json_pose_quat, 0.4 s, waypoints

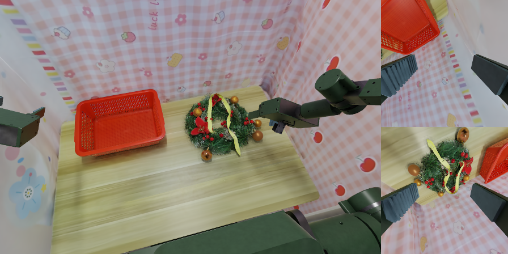R 373 -292 235, 47 25 -85, 26 88 41, 86. L 457 379 412, 78 0 -63, 30 88 38, 86. Camera 64 38 828, 49 -12 -86, -24 -97 0
{"right": {"position": [0.373, -0.292, 0.235], "rotation": [0.215, 0.177, 0.944, 0.175], "gripper": 0.086}, "left": {"position": [0.457, 0.379, 0.412], "rotation": [0.418, 0.226, 0.874, 0.107], "gripper": 0.086}}

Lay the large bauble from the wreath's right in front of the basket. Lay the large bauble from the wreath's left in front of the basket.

{"right": {"position": [0.381, -0.299, 0.166], "rotation": [0.098, -0.030, 0.989, 0.110]}, "left": {"position": [0.457, 0.380, 0.412], "rotation": [0.417, 0.226, 0.874, 0.107]}}
